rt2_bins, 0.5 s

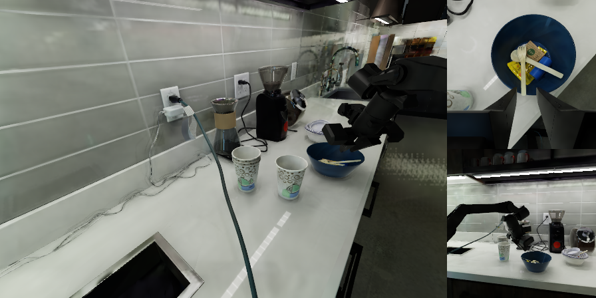R 503 83 125, 42 5 -91, 5 -100 -3, 26. Camera 10 415 404, 88 7 -46, 4 -100 -8

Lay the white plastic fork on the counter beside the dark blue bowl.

0 130 128 120 130 133 130 192
